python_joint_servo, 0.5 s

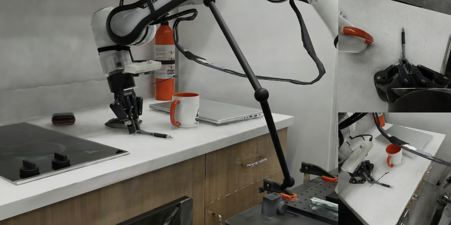R joints 3 40 25 -86 -12 105 14, 570 254 17, -30 -8 -95, -28 96 1, 13. Camera -412 1067 316, 70 -68 -20, -70 -72 0
arm.servo_j([0.060, 0.695, 0.436, -1.510, -0.213, 1.832, 0.245])
arm.gripper.move(0.013)

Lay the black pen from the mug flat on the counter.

arm.servo_j([0.058, 0.688, 0.438, -1.512, -0.209, 1.825, 0.244])
arm.gripper.move(0.053)
